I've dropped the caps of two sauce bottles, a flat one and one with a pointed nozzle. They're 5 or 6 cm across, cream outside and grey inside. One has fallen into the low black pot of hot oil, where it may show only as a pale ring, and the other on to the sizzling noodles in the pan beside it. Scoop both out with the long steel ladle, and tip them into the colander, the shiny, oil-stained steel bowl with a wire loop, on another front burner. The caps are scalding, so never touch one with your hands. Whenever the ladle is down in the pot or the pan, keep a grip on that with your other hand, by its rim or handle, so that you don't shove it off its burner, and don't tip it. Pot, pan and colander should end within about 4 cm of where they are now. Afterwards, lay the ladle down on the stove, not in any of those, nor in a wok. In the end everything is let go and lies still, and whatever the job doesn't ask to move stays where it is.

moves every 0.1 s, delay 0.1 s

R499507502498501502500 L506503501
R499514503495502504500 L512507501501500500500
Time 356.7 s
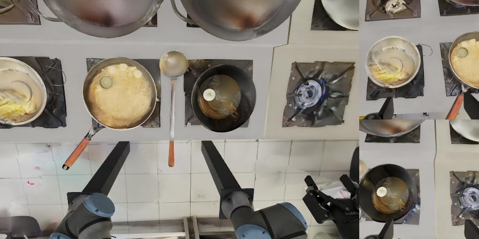C603 R595611189500587549600500500088 L386609189499588548600502498087

R497533507488504510493 L529517502503500500500
R496550511482506515493 L544526502504500500500
R494573516474509521485 L564539501506501500494
R492591520468512526485 L580549499507501499494
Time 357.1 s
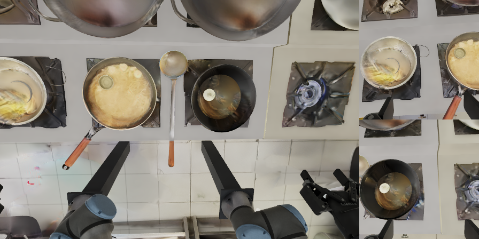C603 R594617190495591541600506497084 L392613189499587549600502498087

R491604523463514530484 L590558494508501499491
R491611525461515533484 L596563490509501499490
R491615526459516535484 L598567483509501499493
R491616526459516535485 L598569479509501499494
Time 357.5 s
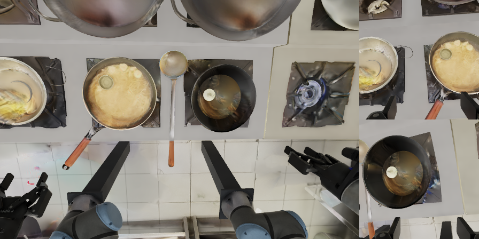C603 R592645196473595512593529479066 L415628188500583555600502497079

R490615527459516535484 L597570473509501499493
R490614527458516535485 L595571469509501499494
R491605525462515532486 L593573465509500499494
R492596523465514530487 L591573461509500499494
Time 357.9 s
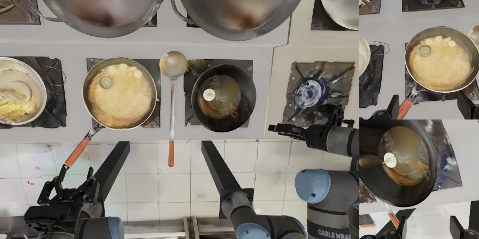C603 R590669202449585489580543459054 L435643182501580560600501497074

R494576519472511524492 L589574457509500499495
R496559515479509518493 L588574453509501499495
R497538510486506512500 L585574449508501499495
R498523506492503507500 L584575447508501499495
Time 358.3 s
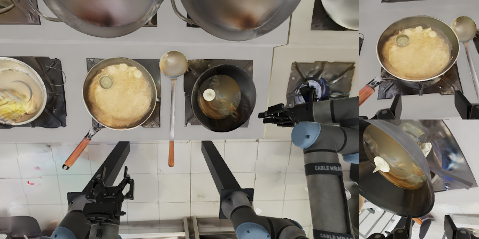C603 R588689207431568476566546440043 L456660173501576566600501497068

R499512504496502504500 L581575444508501499494
R500505502498501502500 L579575442508501499495
R500502502 L577576440508501499495
L575576438507501500495
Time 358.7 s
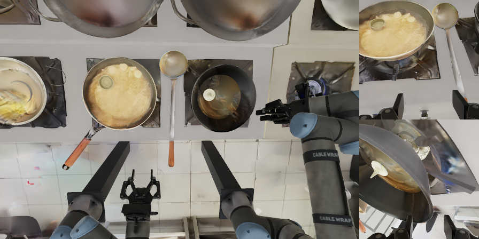C603 R588693208427563474562546437043 L478681158502571570600501496062

L569569442507501499500
L562564446506501499500
L549550456505501499500
L538539466504501499500
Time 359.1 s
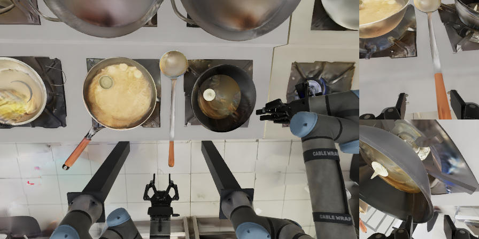C603 R588693208427563474562546436043 L494697144503567574600500496060

L525525477
L515515486
L508508493
L504504497
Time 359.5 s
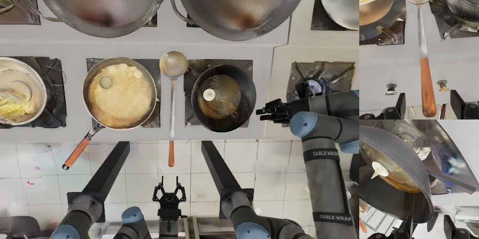C603 R588693208427563474562546436043 L499702139504566575600500495060

L503502499
L502501499
hold
hold
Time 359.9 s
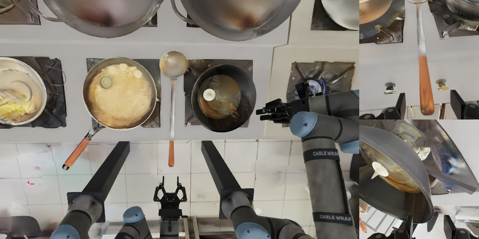C603 R588693208427563474562546436043 L500703139504565576600500495060

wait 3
R497504498 L500503503501500500500
R494507496 L500506506503500500500
R485514492 L499515512507500500500
R478520489499500499500 L499523518511500500500
R470527486 L499534526516500500500
